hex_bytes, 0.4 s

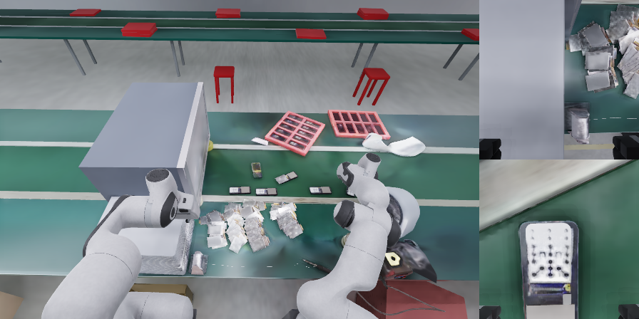R 690 1092 795, 5 99 14, -91 -1 42, 78. L -250 830 421, 1 100 -3, 100 -1 -2, 78. Camera 1131, 0 74 67, 100 -1 0

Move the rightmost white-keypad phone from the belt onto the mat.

8037FA821800800800000800800800800800800000
